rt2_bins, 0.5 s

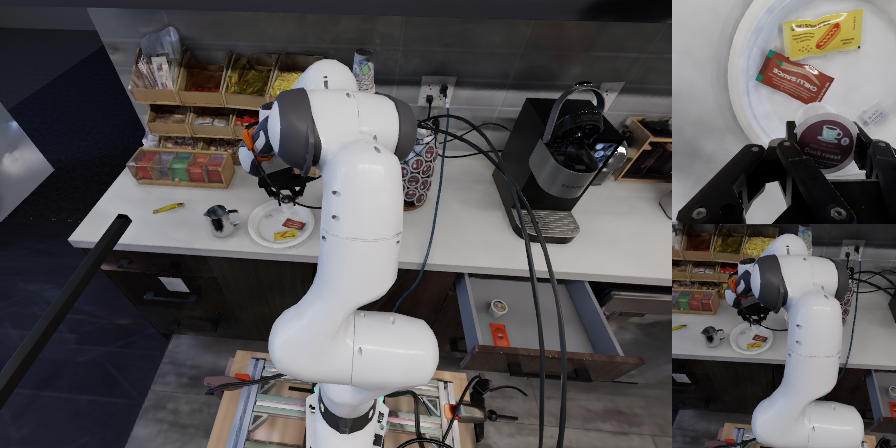R 564 256 85, -1 0 -100, -16 99 0, 45. Camera -204 2 852, 67 8 -74, 12 -99 0

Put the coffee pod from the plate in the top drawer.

0 99 90 128 129 127 125 243
